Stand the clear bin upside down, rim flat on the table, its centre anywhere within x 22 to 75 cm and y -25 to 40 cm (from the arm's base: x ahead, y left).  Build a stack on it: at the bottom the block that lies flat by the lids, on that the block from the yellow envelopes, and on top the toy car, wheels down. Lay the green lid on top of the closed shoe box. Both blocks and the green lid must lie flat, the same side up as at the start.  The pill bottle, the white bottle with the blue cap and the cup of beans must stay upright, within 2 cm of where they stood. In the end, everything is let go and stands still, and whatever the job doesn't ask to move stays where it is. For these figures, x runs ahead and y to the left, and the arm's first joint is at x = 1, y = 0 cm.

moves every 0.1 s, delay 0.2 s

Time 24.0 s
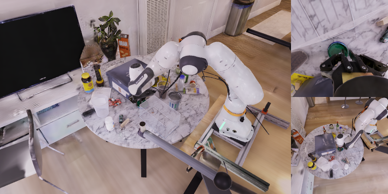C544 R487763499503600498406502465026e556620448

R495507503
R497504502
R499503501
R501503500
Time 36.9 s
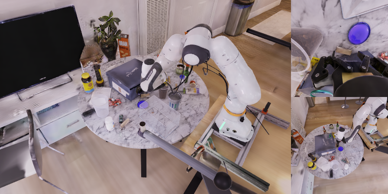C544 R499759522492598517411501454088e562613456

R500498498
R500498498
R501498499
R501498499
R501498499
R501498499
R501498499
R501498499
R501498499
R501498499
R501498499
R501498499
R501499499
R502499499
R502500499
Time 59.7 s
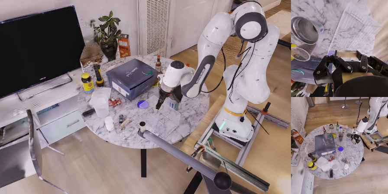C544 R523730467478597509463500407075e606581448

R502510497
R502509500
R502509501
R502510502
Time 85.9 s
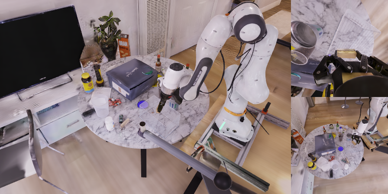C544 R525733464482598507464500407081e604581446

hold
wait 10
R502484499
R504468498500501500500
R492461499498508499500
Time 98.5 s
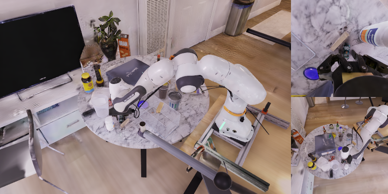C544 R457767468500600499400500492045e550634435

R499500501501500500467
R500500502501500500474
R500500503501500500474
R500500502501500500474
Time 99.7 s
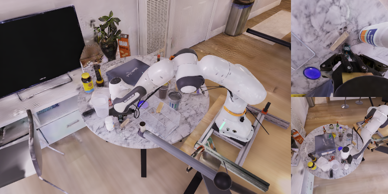C544 R457765468499600500400499491026e551633434

R505431497
R509425495497501497490
R513425494497502496490
R516426495498503496490
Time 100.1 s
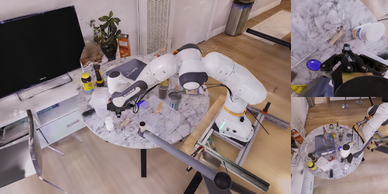C544 R454751469497600502401497490026e553626433

R530433494498506497490
R543440493498508497490
R554458491498510497490
R561472490498511496490
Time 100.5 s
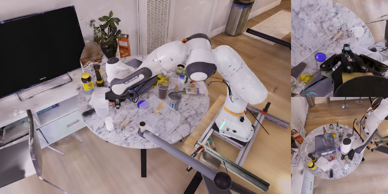C544 R456730469497600501400497491026e561613433

R563483490498511497490
R561490491498511498490
R558492492499511500490
R556492492499512500490
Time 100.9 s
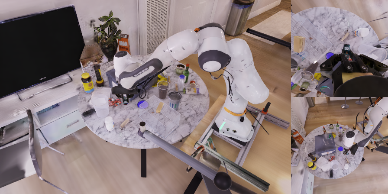C544 R471722468500600500400500500026e571601432

R540491493499509501490
R539490492499509501490
R540490494500509501490
R546490494500511501490
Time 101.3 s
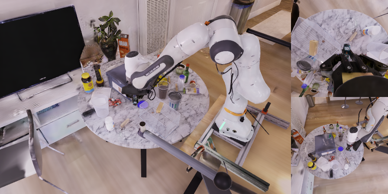C544 R487721467501600500400501510026e582592433

R535490494499508502490
R536490493499509502490
R538489494499510502490
R543489494499511502490
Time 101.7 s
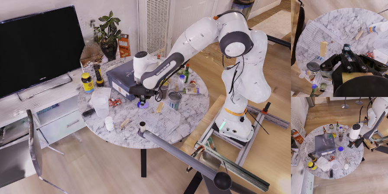C544 R498721467502600501401502516026e589587435

R532489494498508502490
R533489493498509503490
R534489494498509503490
R536490495498510503490
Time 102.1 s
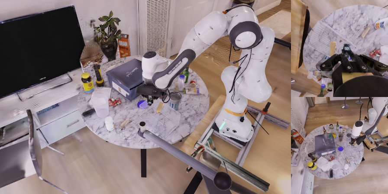C544 R511721466503600501403502524026e600583442

R529490494498509503490
R520496495498507504490
R511502498498506504490
R507506501499505503490
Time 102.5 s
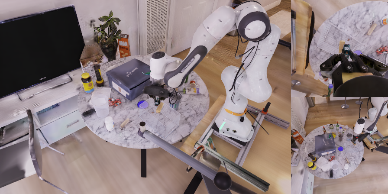C544 R521721465503600501405503530026e608580448

R504508504500505502490
R501507505501505502490
R497503507501505502490
R495503508501505501490
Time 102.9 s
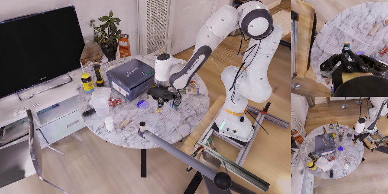C544 R525724463501600499405502531026e611580451

R493504508501504501490
R492506509501504501490
R492508509501503501490
R491507508
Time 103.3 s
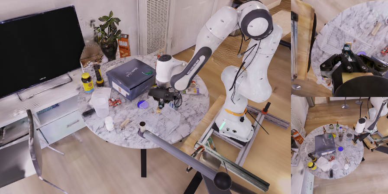C544 R526725463501600498406501533026e610580450

R491504507
R490502507
R490499506
R490498506
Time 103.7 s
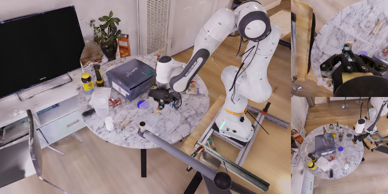C544 R527728463501600499406501535026e608580448

R490497506
R490497506
R491498506
R493498505
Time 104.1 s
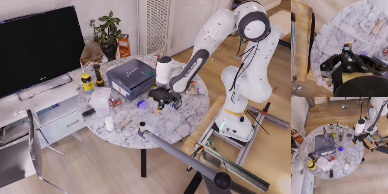C544 R526728464500600499406501535026e607580448

R495499504
R498500503
hold
hold
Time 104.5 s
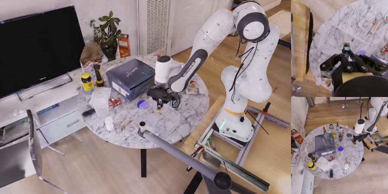C544 R524727465500600499406500535026e606581447

hold
hold
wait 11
R501499499500500500523
R501499499500500500523
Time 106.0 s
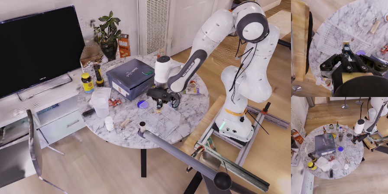C544 R524728465500600500406500535026e606581447

R501499499500500500523
R501499499500500500514
R501500499500500500505
hold
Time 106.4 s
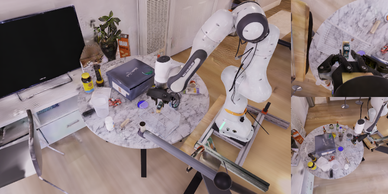C544 R524727465500600500406500535046e606581447

hold
hold
hold
hold
hold
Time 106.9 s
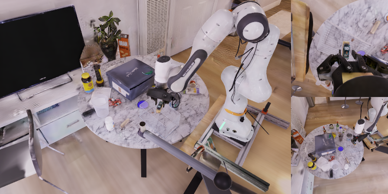C544 R524727465500600500406500535048e606581447

hold
R500492500
R500484500
R500473500
R499465499
R498455499
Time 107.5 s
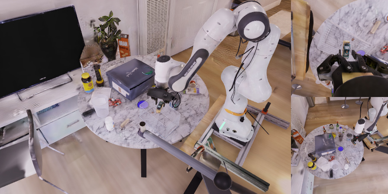C544 R525725465501600501406500534048e610580450

R498449498
R498450498
R498454497
R499470497
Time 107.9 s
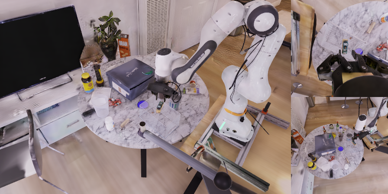C544 R525714466500600501406500534048e620579456

R499484498
R499495498
R498500499
R498502498
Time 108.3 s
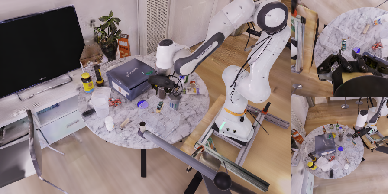C544 R525704465499600499406499534048e629580460

R498502498
R498502499
R498502500
R498502501
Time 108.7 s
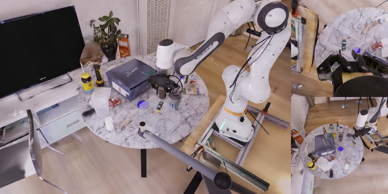C544 R525704465499600499406499535048e629580460

R497502501
R497501500
R498500499
hold
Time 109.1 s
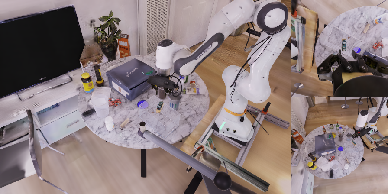C544 R525705465500600500406500535048e629580460

hold
hold
hold
hold
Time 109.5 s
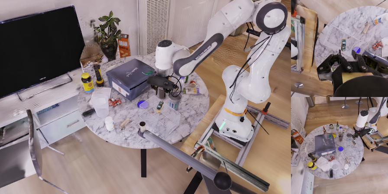C544 R524705465500600500406500535048e628580459

hold
hold
hold
hold
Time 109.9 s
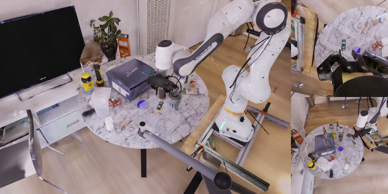C544 R524705465500600500406500535048e628580459

hold
hold
hold
hold
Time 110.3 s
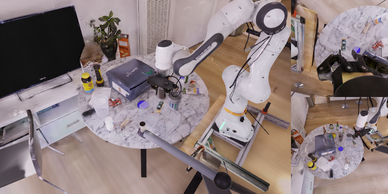C544 R524705465500600500406500535048e628580459

hold
hold
hold
hold
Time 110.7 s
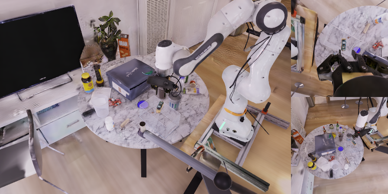C544 R524705465500600500406500535048e628580459

done
